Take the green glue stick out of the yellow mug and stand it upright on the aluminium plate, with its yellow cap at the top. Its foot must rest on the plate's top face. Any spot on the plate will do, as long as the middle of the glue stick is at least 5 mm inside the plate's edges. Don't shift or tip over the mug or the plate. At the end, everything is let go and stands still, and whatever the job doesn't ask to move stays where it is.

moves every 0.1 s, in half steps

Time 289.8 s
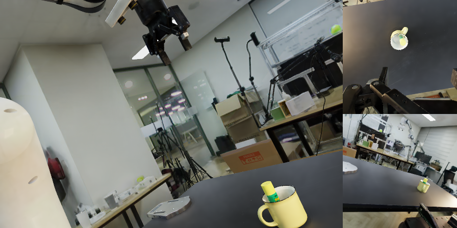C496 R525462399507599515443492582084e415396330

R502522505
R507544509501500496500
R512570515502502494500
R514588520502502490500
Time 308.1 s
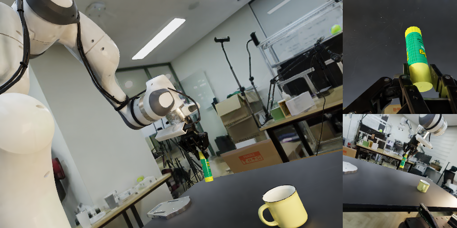C496 R517538478511597523429491570029e456407387

R466500575503484491490
R463500584503482491490
R469502572503486492490
R468504576503486492490
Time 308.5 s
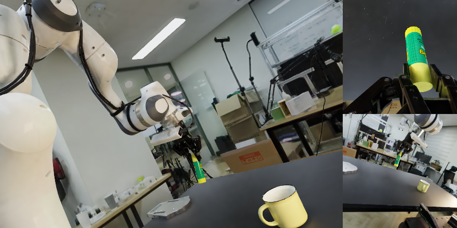C496 R510538488511596527423491563029e456409390

R468504580503484491490
R463506589504482489490
R470504576503486491490
R467508579503486491490
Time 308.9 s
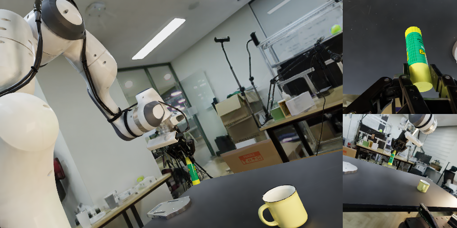C496 R503539498512595530418492556029e455412395

R466508581503486491490
R461508590505484491490
R467508577505486493490
R467510579505486491490
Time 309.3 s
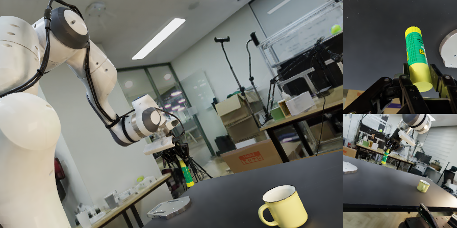C496 R497541508511593534413492549029e454415400

R468512582503484491490
R462514591504482489490
R467512579503484491490
R465514583505484491490
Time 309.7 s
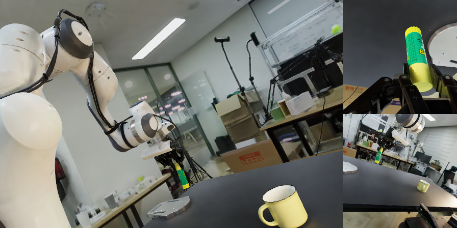C496 R490543518511592537409493542029e453420405

R464516585506484489490
R462520591506482489490
R470516576504484489490
R469520578504482489490
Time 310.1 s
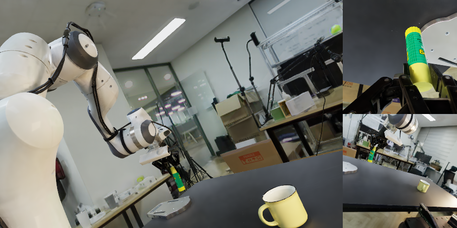C496 R483546527510591541407494535029e452425410

R468524582506482489490
R468524582506480489490
R464532587506480489490
R461538590507478488490
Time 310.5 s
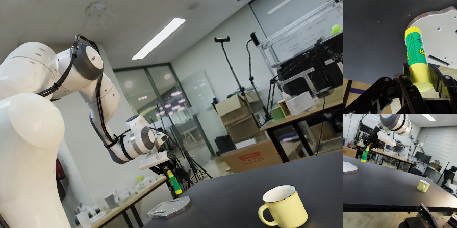C496 R477550537509589544404496527029e451432415

R470532576504482489490
R471538573504486489490
R477538568503490491490
R483532558503492492490
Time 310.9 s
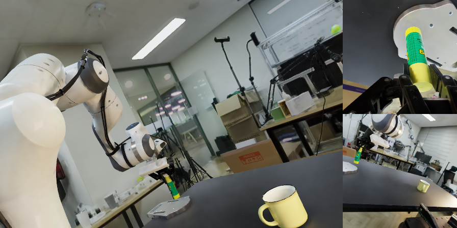C496 R472556544507588546403497522029e450440420

R490534550501494492490
R496534541501496492490
R498532535501496492490
R499522527499496491490
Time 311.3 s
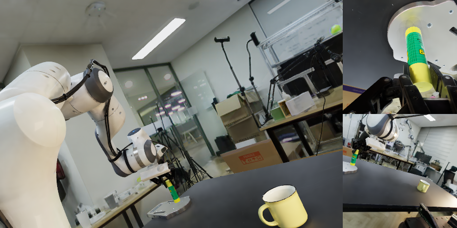C496 R470561548507588547402496521029e449446422

R502518522499496491490
R504514518499496491490
R505514517499496491490
R503514514499496491490
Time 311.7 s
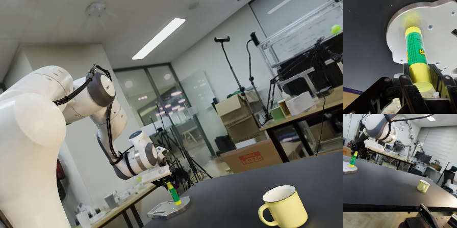C496 R470565549507588547402496521029e449450423

R503510514499496491490
R503510514501496492490
R503510514501496492490
R501508513501496492490
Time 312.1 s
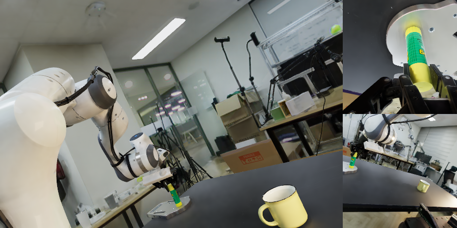C496 R470567549507588547402496521029e449451424

R501504513499496491490
R501500513499496491490
R502500511499496491490
R503500510499498491490
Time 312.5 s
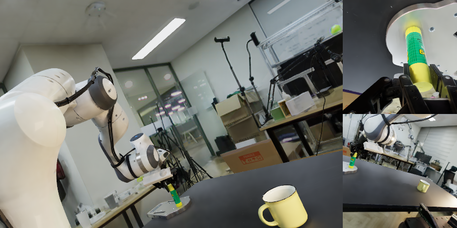C496 R470567550507588547402497521029e449452424

R503500510499498491490
R501500509498498493490
R500500506
hold
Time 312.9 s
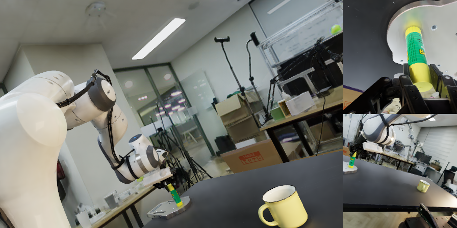C496 R470567551509587548402500519029e448453425

hold
hold
hold
hold
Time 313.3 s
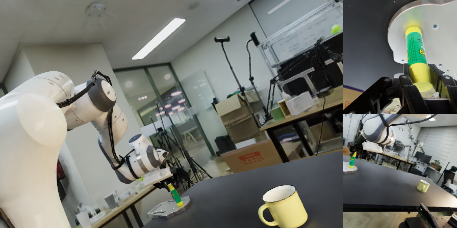C496 R471567551510587548402501519029e448453425

hold
hold
hold
R499498497499500502540
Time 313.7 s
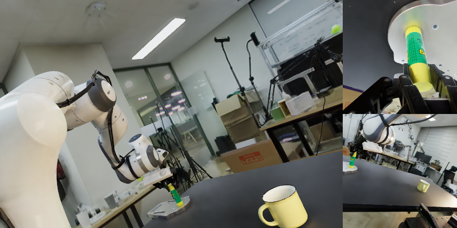C496 R471567551510588547402501519029e448453425

R499498497499500502540
R499496497499500502540
R498494499499500502540
R498492499499500502539
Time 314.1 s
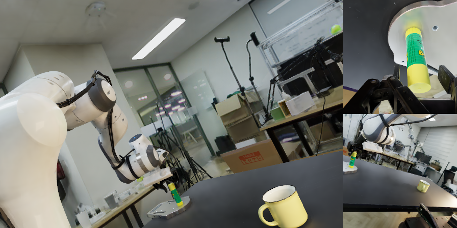C496 R471567551510588547402501519058e448453425

R498490499501500503530
R496472492502500501521
R495454485502500501513
R493422474501500503505
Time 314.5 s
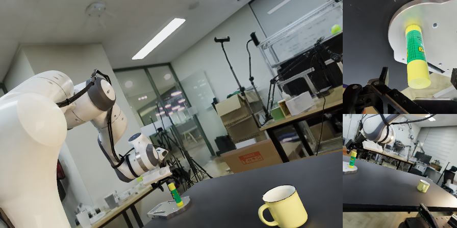C496 R471565551510588547402501520084e448451424

R490398458
R487388448
R486388439
R487422444
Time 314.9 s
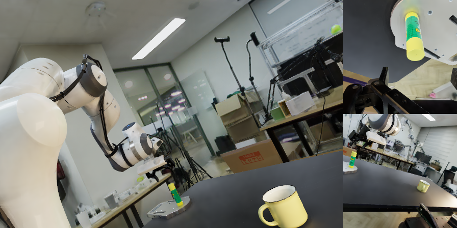C496 R471550549510587548402501520084e447441420

R488454451
R489482462
R491496471
R493500478
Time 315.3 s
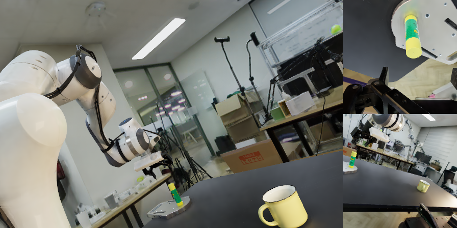C496 R470547545510588547402501520084e447435418

R493496485
R496492488
R498490493
R499492497
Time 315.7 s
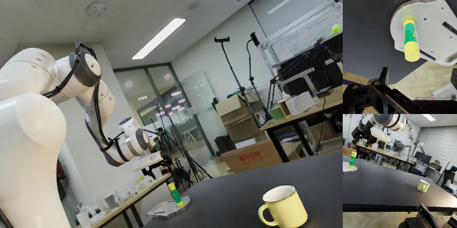C496 R469547543509588546402500520084e447433417

R499496502
hold
R500502504
R500502504
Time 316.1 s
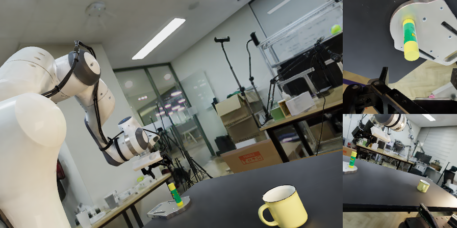C496 R469546543509588547402499520084e447433416

R502502505
R502502505
R502502505
R503502503
R503502503
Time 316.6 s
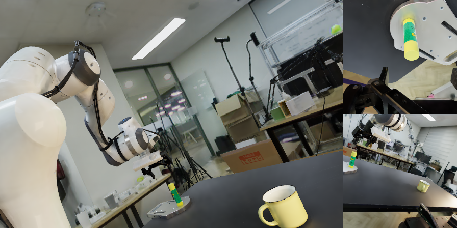C496 R469546543509588547402499520084e447433416

R503502503
R500504504
R500504504
R500502504
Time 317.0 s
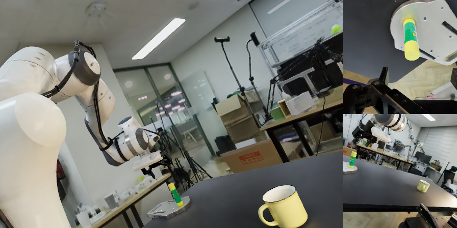C496 R469546543509588547402500519084e447433416

R500502504
R500502504
R500502504
R500500504
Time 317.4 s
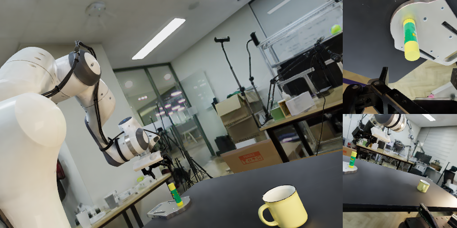C496 R469546543509588547402500519084e447433416

done
